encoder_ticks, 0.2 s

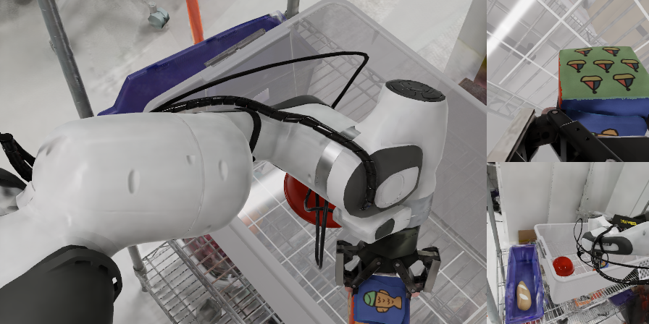R joints 6 69 -17 -56 -3 110 134, 709 -122 60, -24 -32 -92, 72 -69 5, 70. Camera 357 -255 907, 34 44 -83, 79 -61 0
2115,2828,1853,1410,2011,3300,3571,70

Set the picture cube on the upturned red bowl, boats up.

2111,2827,1855,1410,2017,3299,3575,29
